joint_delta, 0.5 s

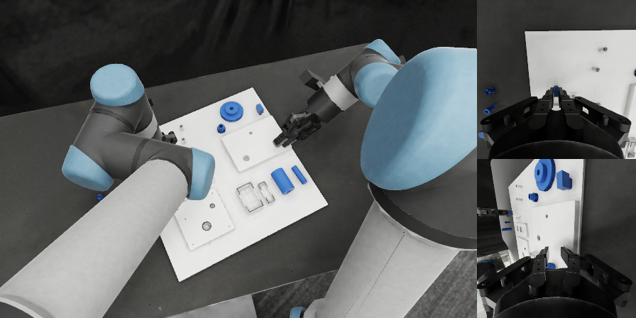R joints -210 -63 108 -99 -56 -53, 509 -231 44, -14 73 -67, 13 -66 -74, 26. L joints -211 -69 110 -132 -90 -41, 538 81 56, 1 0 -100, 16 -99 0, 9. Camera 161 -8 774, 41 -13 -90, -28 -96 0

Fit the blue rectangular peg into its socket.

R500500500500500500501 L435441585474501425491
